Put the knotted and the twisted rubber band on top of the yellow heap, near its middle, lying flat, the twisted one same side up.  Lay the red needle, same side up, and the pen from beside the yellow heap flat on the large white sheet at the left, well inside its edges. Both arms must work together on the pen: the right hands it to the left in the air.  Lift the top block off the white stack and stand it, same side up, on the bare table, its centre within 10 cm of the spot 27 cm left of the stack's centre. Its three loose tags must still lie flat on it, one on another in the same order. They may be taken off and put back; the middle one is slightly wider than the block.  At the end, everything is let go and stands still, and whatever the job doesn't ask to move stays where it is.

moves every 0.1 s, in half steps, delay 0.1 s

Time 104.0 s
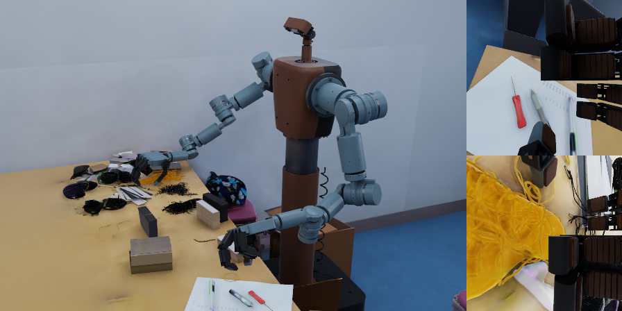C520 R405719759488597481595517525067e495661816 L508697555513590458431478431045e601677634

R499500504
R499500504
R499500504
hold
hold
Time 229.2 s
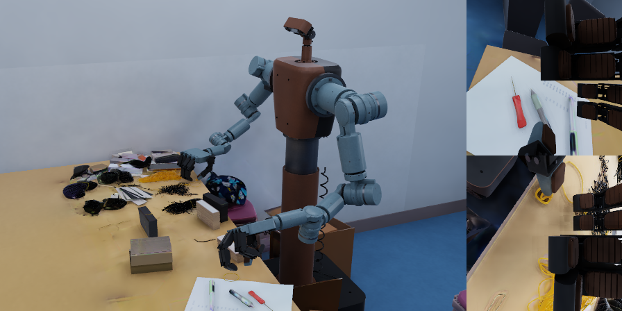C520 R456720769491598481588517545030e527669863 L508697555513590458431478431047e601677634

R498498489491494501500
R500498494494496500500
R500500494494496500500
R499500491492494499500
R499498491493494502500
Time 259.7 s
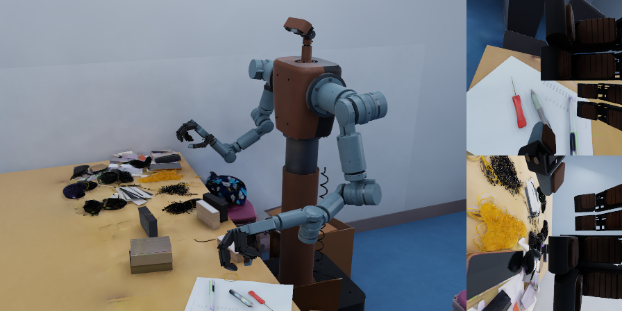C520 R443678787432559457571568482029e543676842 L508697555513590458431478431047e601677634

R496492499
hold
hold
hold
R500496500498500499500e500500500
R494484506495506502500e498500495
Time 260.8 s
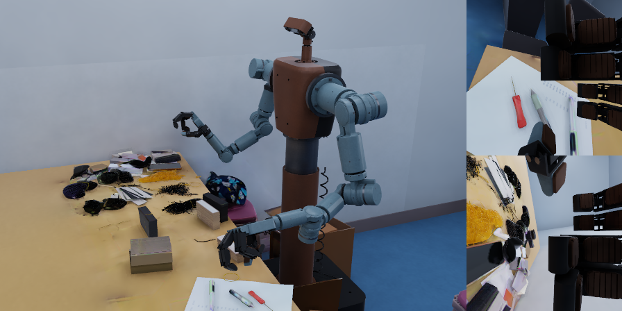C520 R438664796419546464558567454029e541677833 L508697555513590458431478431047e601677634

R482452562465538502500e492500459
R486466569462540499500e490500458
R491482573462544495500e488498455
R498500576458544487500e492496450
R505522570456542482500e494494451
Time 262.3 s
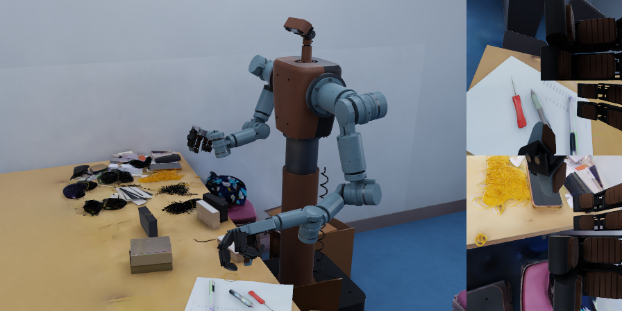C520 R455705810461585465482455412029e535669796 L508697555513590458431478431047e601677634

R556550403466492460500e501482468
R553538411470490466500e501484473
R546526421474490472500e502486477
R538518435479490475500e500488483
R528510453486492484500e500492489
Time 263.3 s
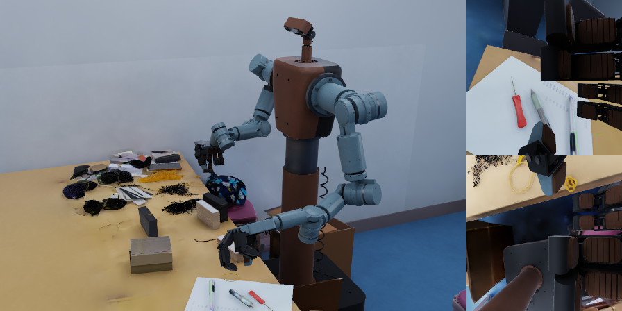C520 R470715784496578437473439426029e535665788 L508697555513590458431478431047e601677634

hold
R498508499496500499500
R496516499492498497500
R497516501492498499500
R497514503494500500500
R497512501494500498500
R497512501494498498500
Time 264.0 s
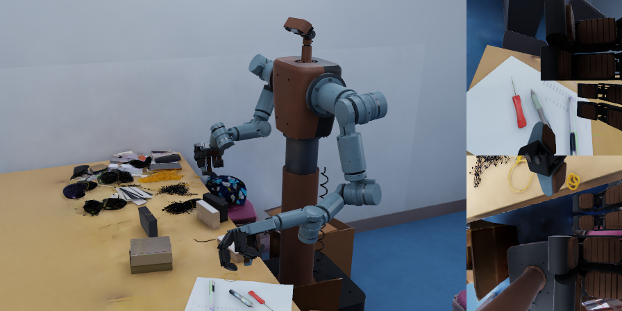C520 R469718784498574432473435430029e535666790 L508697555513590458431478431047e601677634

R497510501
R497510501496500499500e493508514
R497510501e492510516
R497506503496500501500
R497504501
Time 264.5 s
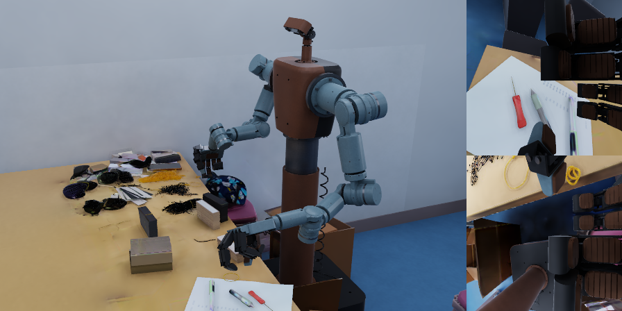C520 R469721784499571429472432432029e534667792 L508697555513590458431478431047e601677634

R497506501
R498506499498498499500
R500506500
R499506502498500499500
R497504501
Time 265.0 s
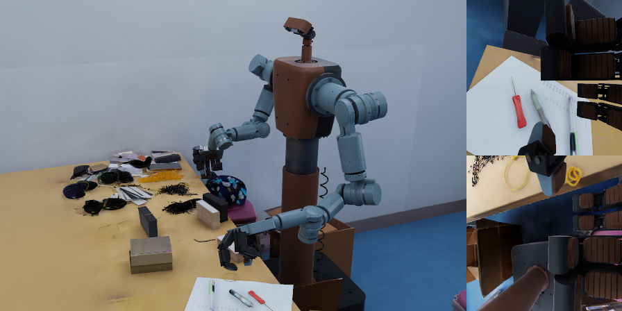C520 R469722784500570428473431433029e535668793 L508697555513590458431478431047e601677634

R497504501496500499500
R500504500
R500504500
R498506499498498499500
R497506501
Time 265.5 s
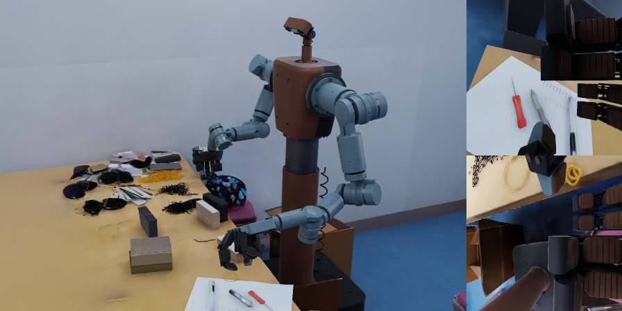C520 R468723784501568426473429435029e534668794 L508697555513590458431478431047e601677634

R499504502498500499500
R500504500
R497504501497500501500
hold
hold
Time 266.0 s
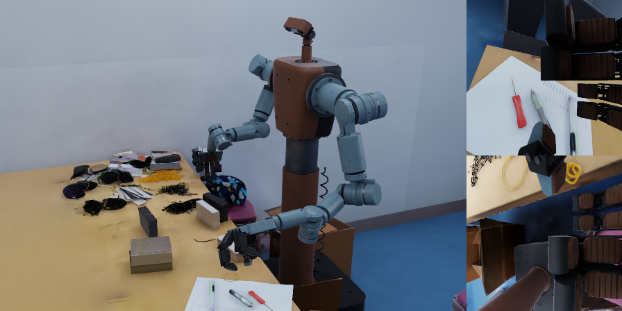C520 R468725784501566425473428436029e534668794 L508697555513590458431478431047e601677634

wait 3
R499500497
R497500497
R496500499
R496498499
R494498498
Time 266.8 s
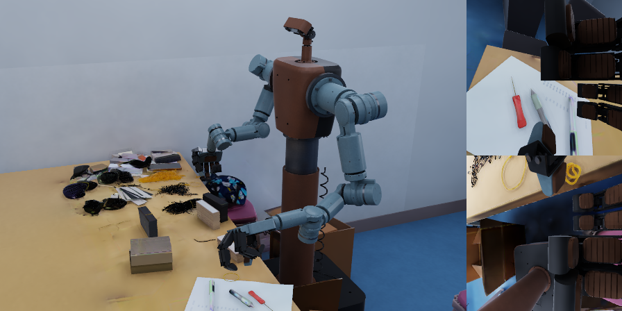C520 R467725784501566425473428436029e534668794 L508697555513590458431478431047e601677634

R495500496
R497500497
R496500499
R496500499
R496498499
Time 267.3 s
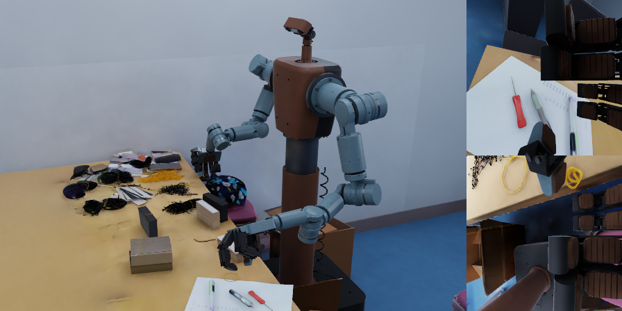C520 R466724783502566425473428436029e533668794 L508697555513590458431478431047e601677634

R497498497
R497500497
R495500496
R496500499
hold
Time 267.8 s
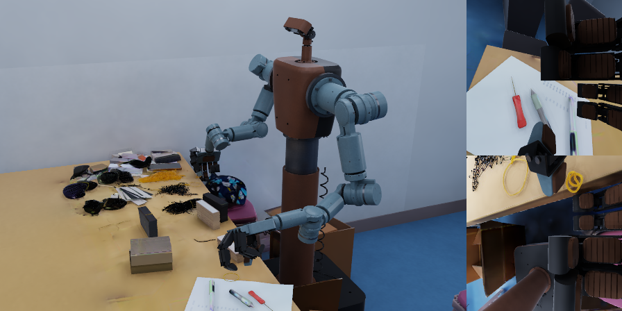C520 R465724783501566425473428436029e532668793 L508697555513590458431478431047e601677634

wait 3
R498500499
R497502501
R497504503
hold
R497502501
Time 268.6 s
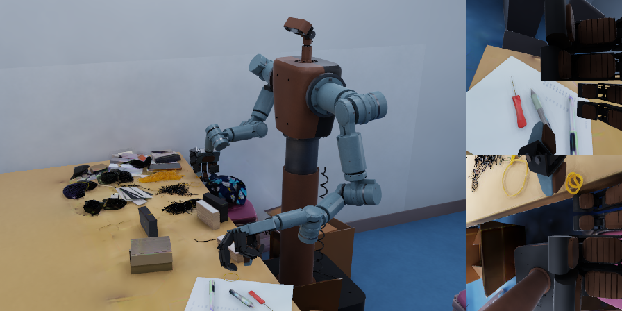C520 R465725783502566425473428436029e532668794 L508697555513590458431478431047e601677634

R497504501
R497504503
hold
R497502501500500500483
R497502501500500500483
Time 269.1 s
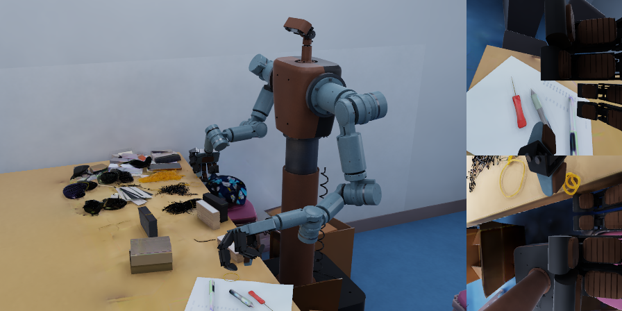C520 R464726783502566425473428436015e531668794 L508697555513590458431478431047e601677634

hold
hold
hold
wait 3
R499500502500500500495
R499500502500500500495
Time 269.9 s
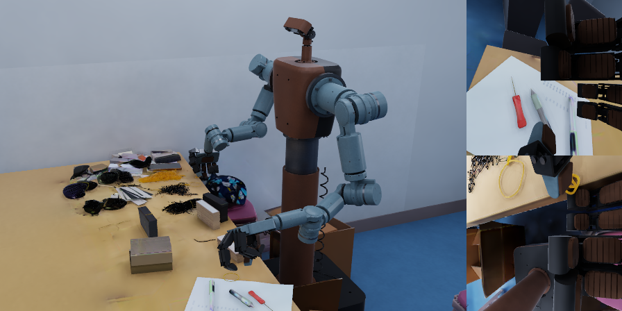C520 R464726784501566425473428436007e531668794 L508697555513590458431478431047e601677634

R500500500500500500495
hold
hold
hold
hold
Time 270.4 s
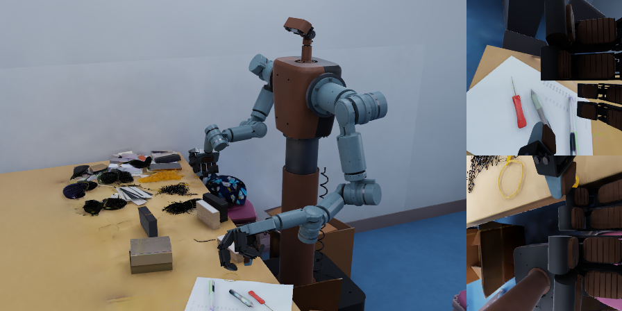C520 R464726784501566425473428436000e531668794 L508697555513590458431478431047e601677634

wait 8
R500498500
R500496500
R500496500
R498494499
R498496499
hold
hold
hold
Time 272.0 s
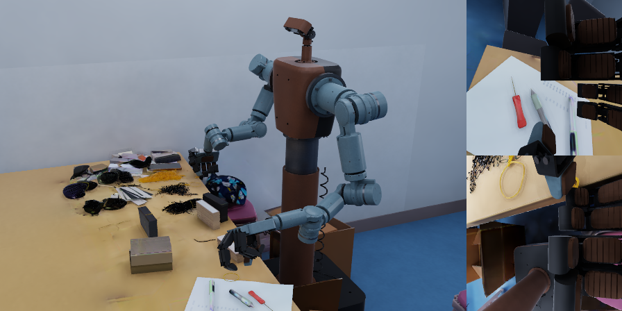C520 R464725784502566425473428436000e531668794 L508697555513590458431478431047e601677634

R500500500500500500520
R500500500500500500520
R500500500500500500513
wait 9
R498500499
R496500499
R496500499
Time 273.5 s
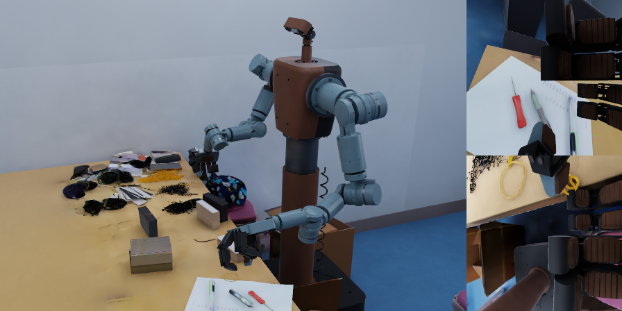C520 R464725784502567425473429435015e531668794 L508697555513590458431478431047e601677634

R500500500
hold
hold
hold
R504500501500500500505
R508500503500500500505
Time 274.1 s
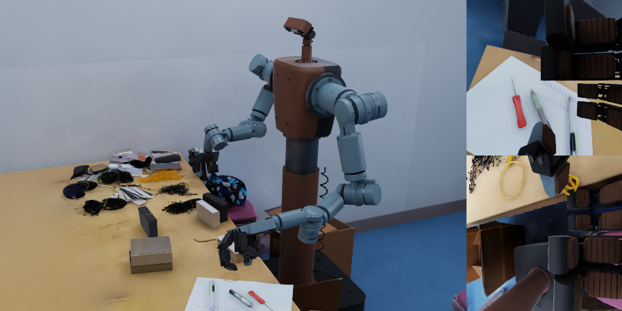C520 R464725784502566425473428436016e530667794 L508697555513590458431478431047e601677634

R504500506501500496514
R499502508502500494513
R495500507501500496506
R498500506501500496500
R500500506501500496500
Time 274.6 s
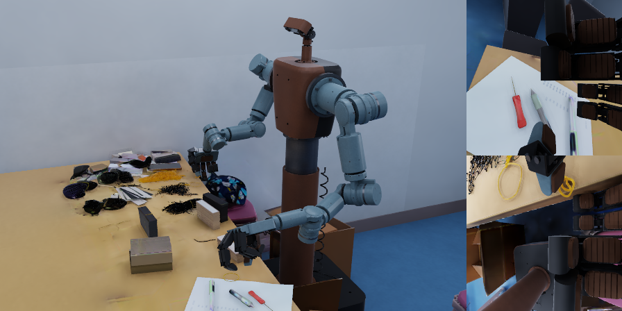C520 R464725785503567426471429435030e529667794 L508697555513590458431478431047e601677634

hold
R499502502501500496511
R499502504501500496511
R498500506501500498505
R499500504501500496500
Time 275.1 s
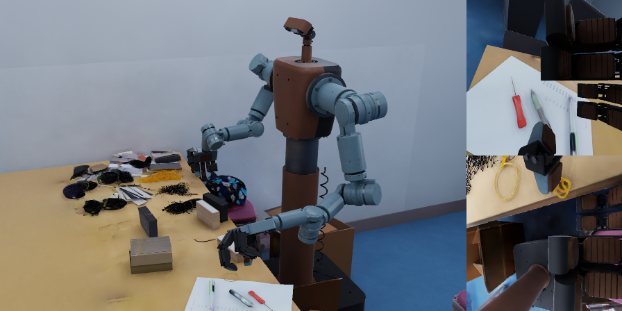C520 R463725786505568426469431435039e527667794 L508697555513590458431478431047e601677634

R499500504
R498500506501500496500
R501500504
R499500504
R499502504501500498500
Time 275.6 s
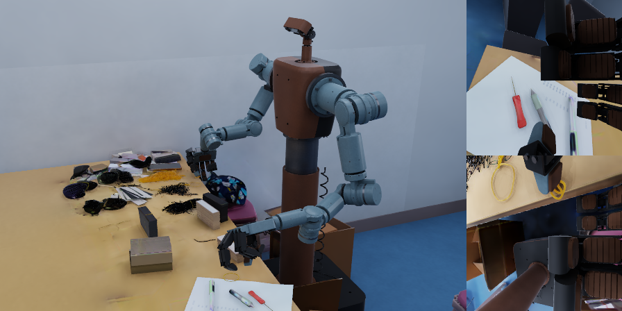C520 R463725787507568427467433434039e525666794 L508697555513590458431478431047e601677634

R499502502
R499502502501500498500
hold
hold
hold
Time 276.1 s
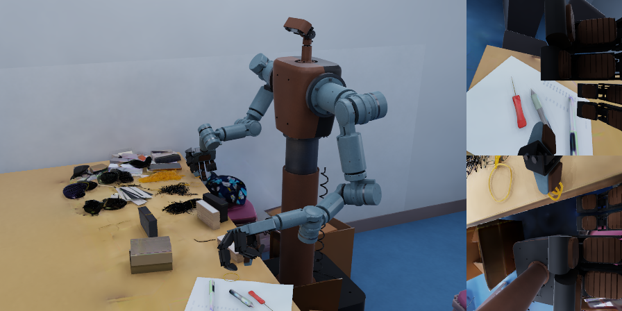C520 R463726788508568427466433434039e524666794 L508697555513590458431478431047e601677634

hold
R500502500
R500504500
R500504500
R500504500
R500500500
R500500500
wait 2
R500500500500500500496
hold
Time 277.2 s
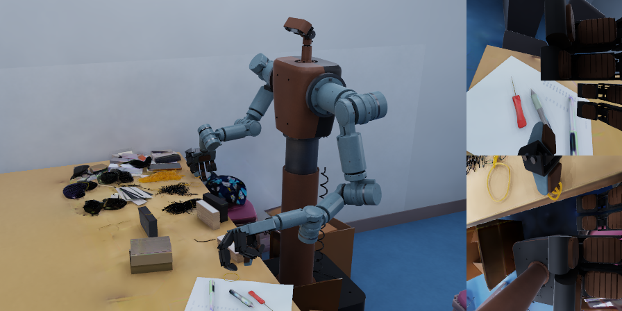C520 R462726788507568427466433434040e524666794 L508697555513590458431478431047e601677634

hold
hold
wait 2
R500500500500500500496
hold
R500500500500500500495
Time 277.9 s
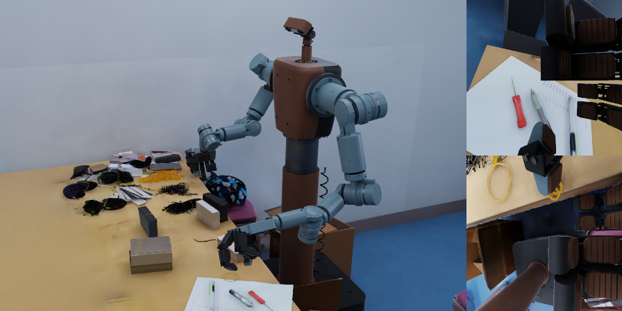C520 R462726788507568427466433434032e524666794 L508697555513590458431478431047e601677634

hold
hold
R502498501
hold
hold
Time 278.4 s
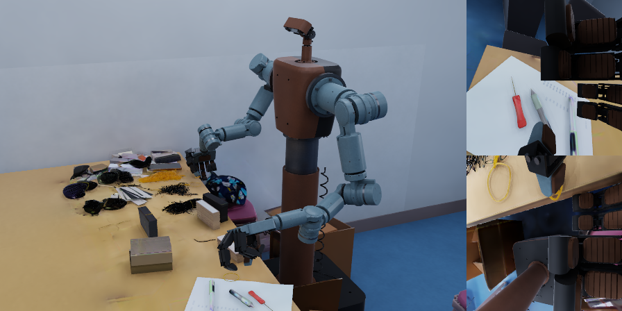C520 R462726788508568427466433434028e524666794 L508697555513590458431478431047e601677634

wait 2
R500502500
hold
R501502498
hold
R500504500
R500500500
R500500500
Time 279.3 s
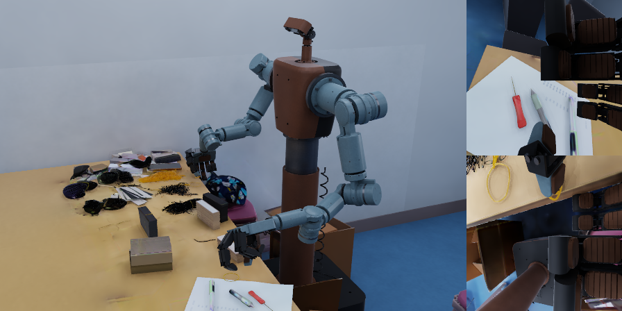C520 R462726788507568427466433434028e524666794 L508697555513590458431478431047e601677634

R500500500
hold
R502494501
R502488501
R503492499501512504513
R501498496499524508513
R503502492498528510516
R502502494500530511512
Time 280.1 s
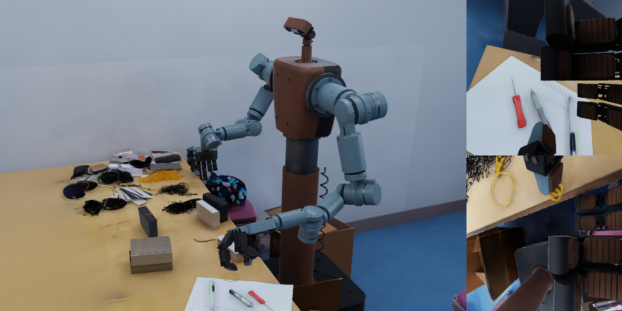C520 R463725787492568427461431440042e525665792 L508697555513590458431478431047e601677634

R500502494499526508513
R500504494500522506509
R500502494502520507500
R500502494500516506500
R499502496501512504500
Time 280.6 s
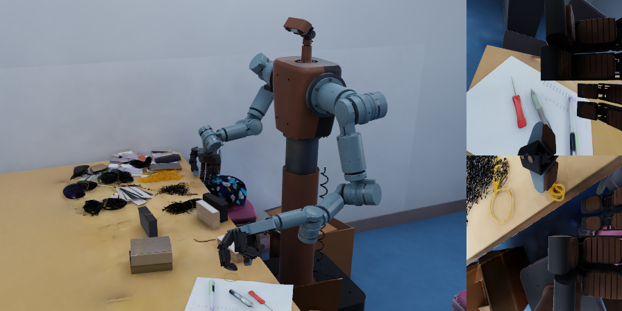C520 R463725786472567431454428449053e525663789 L508697555513590458431478431047e601677634

R499504496502514505500
R499504496501514504500
R499502496501510504500
R499502497501510504507
R499502496501512504507
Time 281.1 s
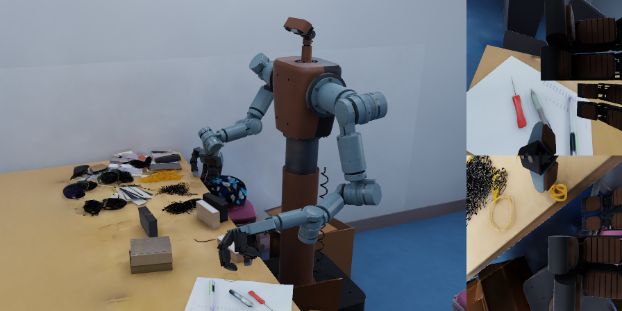C520 R462726786460566436451426454056e525662788 L508697555513590458431478431047e601677634

R498502495501512504500
R498504495502512505500
R499502496501510504500
hold
hold
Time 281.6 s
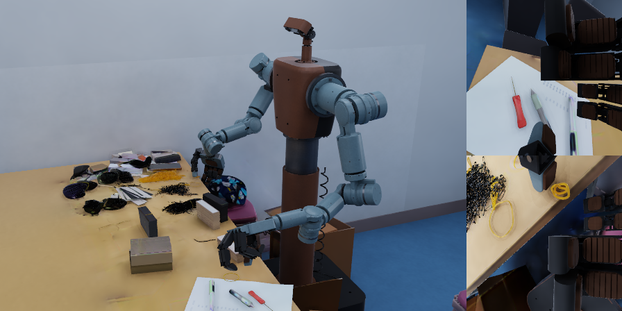C520 R462726785452565441450425458059e524661786 L508697555513590458431478431047e601677634

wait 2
R497502501
R497504501
hold
R498502499
R496504499
hold
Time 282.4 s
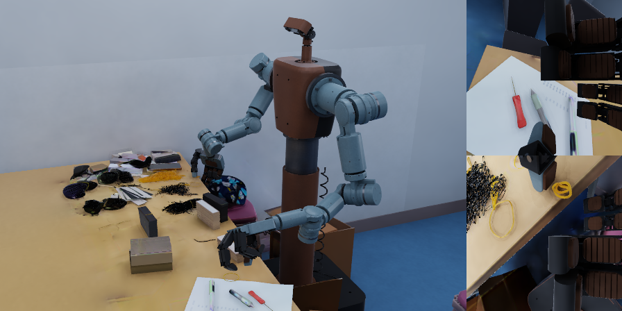C520 R462727784452565441450424458059e524660786 L508697555513590458431478431047e601677634

hold
R500502500
R500504500
R500504500
R500504500
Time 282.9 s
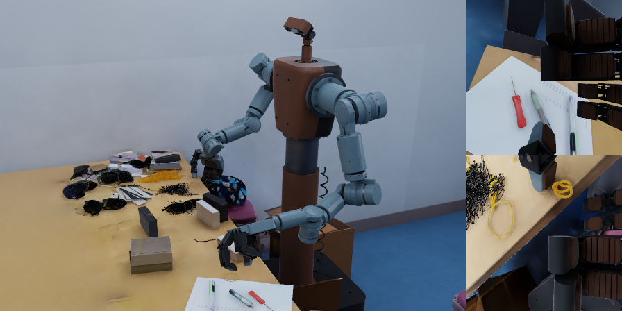C520 R461728784452565441450424458059e523660786 L508697555513590458431478431047e601677634

R500500500
R500500500
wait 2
R502500501
R504500501
hold
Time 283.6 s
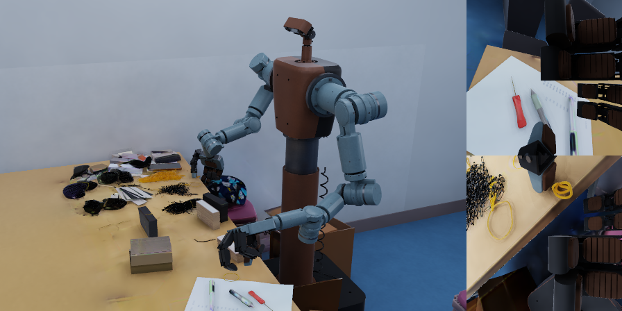C520 R461728784452564441450424458060e524660786 L508697555513590458431478431047e601677634

R501500503
R503500503
hold
hold
hold
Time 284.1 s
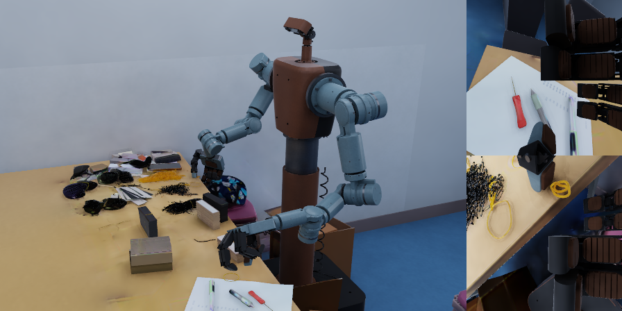C520 R462728785451564441450424459060e524661787 L508697555513590458431478431047e601677634

hold
R501500503
R503500503
R504500501
R503500503
hold
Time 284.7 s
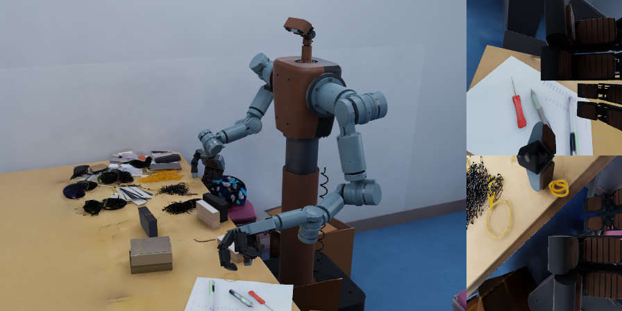C520 R462728785452564440450424459062e525661787 L508697555513590458431478431047e601677634

hold
hold
hold
R502500501
R504502501
R504500501
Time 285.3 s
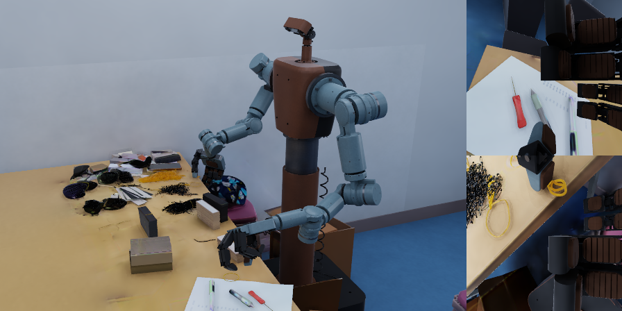C520 R463728785451564441450424459062e525661787 L508697555513590458431478431047e601677634

R504500501
hold
hold
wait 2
R501500503
hold
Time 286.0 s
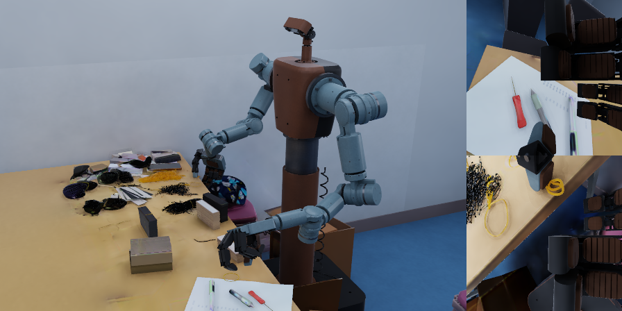C520 R463728786451564441450424459062e526662787 L508697555513590458431478431047e601677634

R504500501
R503500503
hold
hold
hold
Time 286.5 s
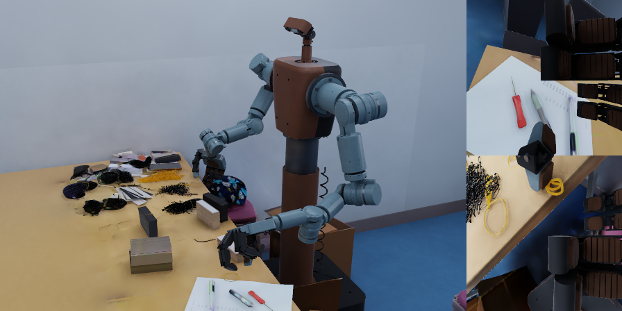C520 R464728786451564441450424459062e526662787 L508697555513590458431478431047e601677634

hold
hold
R502500501
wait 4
R496500499
R495500496
R494498494
